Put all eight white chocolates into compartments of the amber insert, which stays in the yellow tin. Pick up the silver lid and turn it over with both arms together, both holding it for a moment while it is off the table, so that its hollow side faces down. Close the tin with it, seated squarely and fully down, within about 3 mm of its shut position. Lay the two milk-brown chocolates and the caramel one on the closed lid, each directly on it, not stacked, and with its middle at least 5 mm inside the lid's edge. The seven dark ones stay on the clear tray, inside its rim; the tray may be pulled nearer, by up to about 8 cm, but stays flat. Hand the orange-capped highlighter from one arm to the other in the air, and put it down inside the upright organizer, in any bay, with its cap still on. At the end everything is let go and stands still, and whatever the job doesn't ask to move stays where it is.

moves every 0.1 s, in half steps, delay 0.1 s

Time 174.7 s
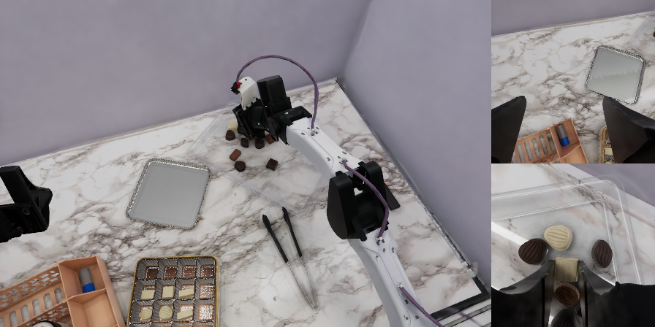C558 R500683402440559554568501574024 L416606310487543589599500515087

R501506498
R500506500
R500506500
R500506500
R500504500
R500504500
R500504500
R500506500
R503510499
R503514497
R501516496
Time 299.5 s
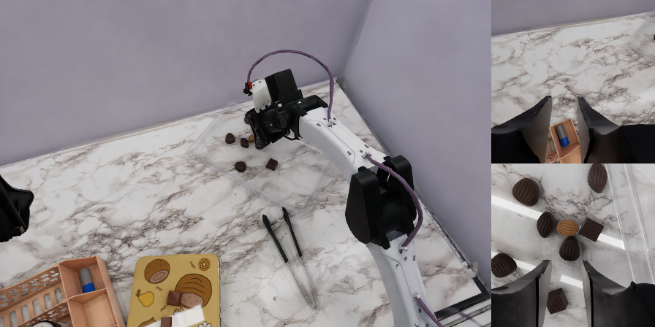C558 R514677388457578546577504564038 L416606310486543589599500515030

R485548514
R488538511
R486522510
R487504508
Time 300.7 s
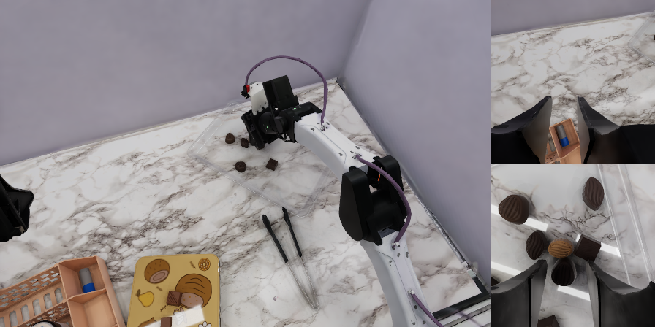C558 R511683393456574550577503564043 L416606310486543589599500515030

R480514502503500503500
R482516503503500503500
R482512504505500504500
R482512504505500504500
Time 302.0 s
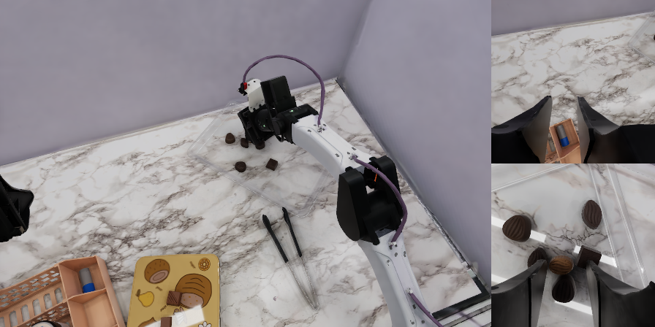C558 R508682396453569555577501564043 L416606310486543589599500515030

R497520491
R501518490
R501518490
R501518490
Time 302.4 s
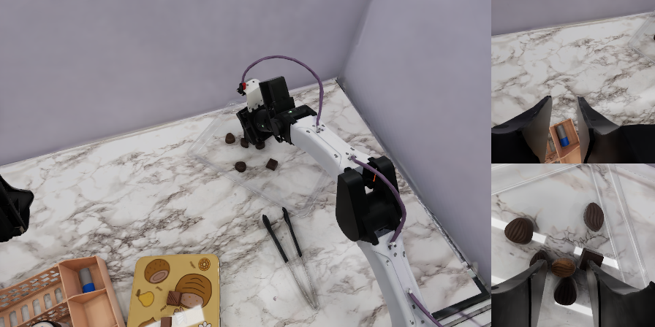C558 R507682396453568555577501564043 L416606310486543589599500515030

R501518490
R501516490
R503516491
R503516491
R503498491498500499500
R503478491500500500500
R504460487
R507444485
R517448474494500498500
R527452465489500496500
R532454460485500493500
R532456462487500494500
R532456468489500494500
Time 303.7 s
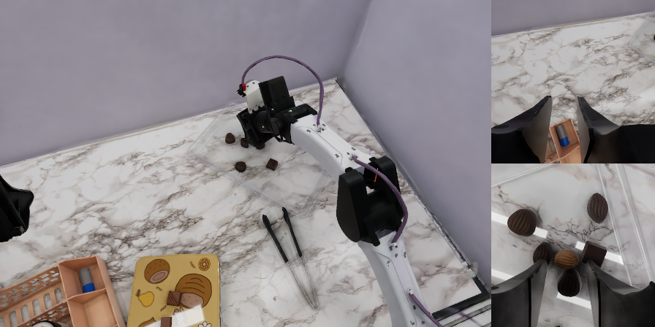C558 R509683393455573552577503564043 L416606310486543589599500515030

R530444480497500497500
R525428494502500501500
R528430491500500500500
R531432489501500498500
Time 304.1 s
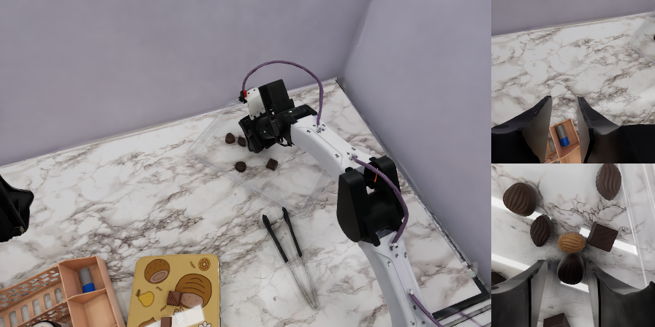C558 R510686389457578546577505564043 L416606310486543589599500515030

R528432491501500498500
R525432494
R524432497
R523432501
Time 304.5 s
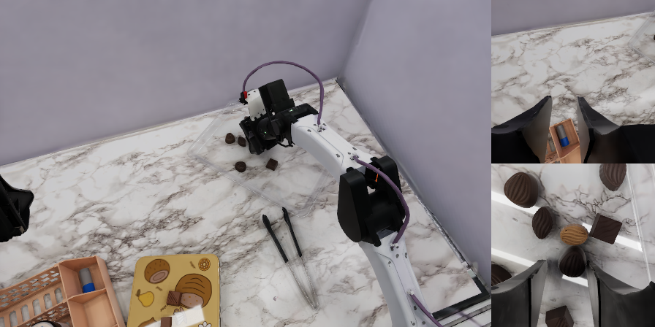C558 R511686387458580544577506564043 L416606310486543589599500515030

R522432503506500502500
R522432503508500503500
R522432503508500503500
R517432506508500503500
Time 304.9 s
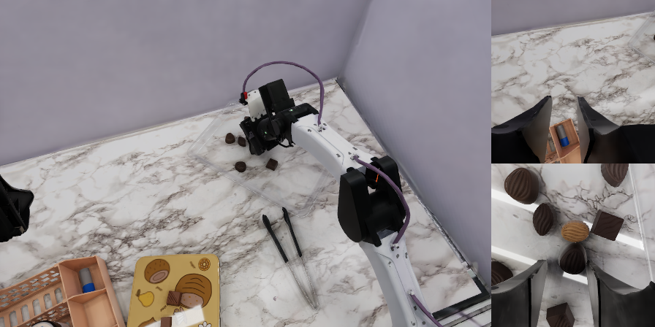C558 R512686386459581542577506564043 L416606310486543589599500515030

R512434515511500504500
R506438525515500505500
R500448525517500506500
R495464522513498504500
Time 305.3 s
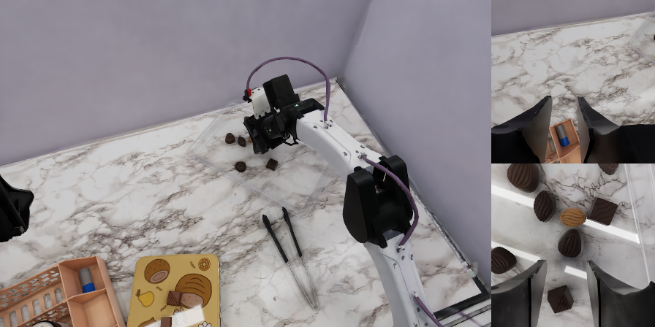C558 R514681385459581542578507563043 L416606310486543589599500515030

R491482516509498503500
R490498511506498502500
R493504508
R493504508
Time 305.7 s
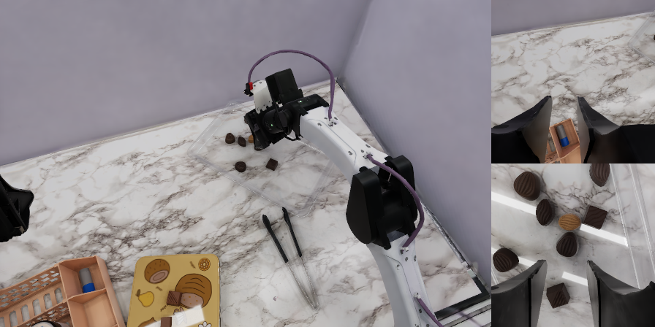C558 R514676386458579545577505564043 L416606310486543589599500515030

R494506506
R495508503
R496510501
R499516497
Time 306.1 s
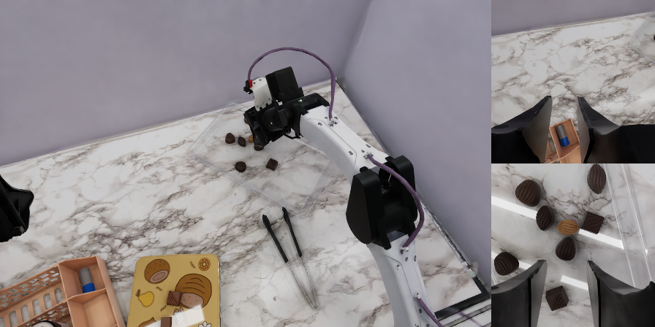C558 R514675388457577547577504564043 L416606310486543589599500515030

R499518496
R499516496
R499516496
R501516496
R501516496
R501514496
R501512496
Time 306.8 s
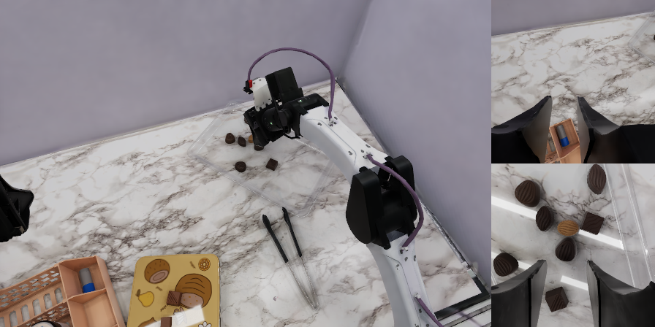C558 R514676388457578546577505564043 L416606310486543589599500515030

R501506498
R501504498
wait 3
R495516503
R487530506502498501500
R484540511
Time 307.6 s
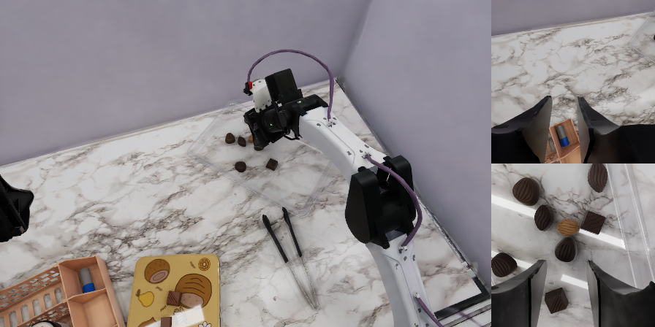C558 R514677387457578546577505564043 L416606310486543589599500515030

R482542515
R483528513
R483512513508498503500
R483492513509498503500
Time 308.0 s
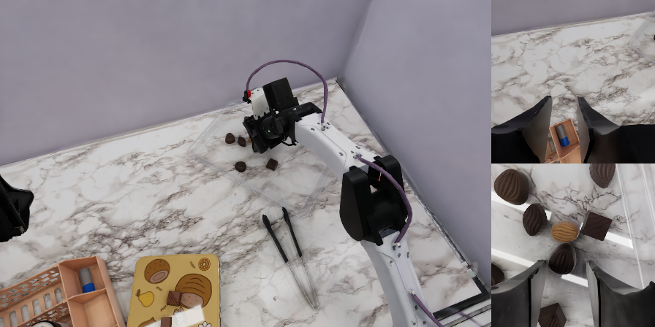C558 R513685388458579544577505564043 L416606310486543589599500515030

R485492508508498503500
R485496506506498502500
R484498505506500502500
R483498507508500503500
